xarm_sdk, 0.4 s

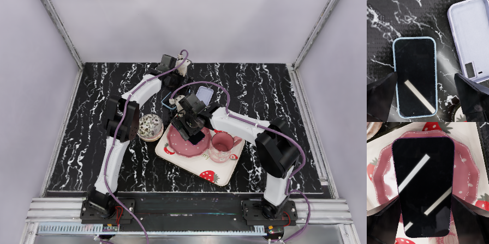R 308 -2 81, 36 34 -87, 68 -73 0, 72. L 542 38 58, 48 -46 -74, -62 -78 8, 87. Camera -162 18 959, 50 0 -86, 1 -100 0
right.set_servo_cartesian([308.0, -2.1, 81.5, -179.7, -29.8, 42.6])
right.set_gripper_position(694)
left.set_servo_cartesian([541.8, 37.8, 58.3, 173.7, -41.7, -34.3])
left.set_gripper_position(844)

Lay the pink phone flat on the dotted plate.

right.set_servo_cartesian([305.9, -4.4, 75.6, -179.9, -28.8, 42.1])
right.set_gripper_position(298)
left.set_servo_cartesian([558.3, 47.9, 71.8, 179.2, -43.9, -36.6])
left.set_gripper_position(850)
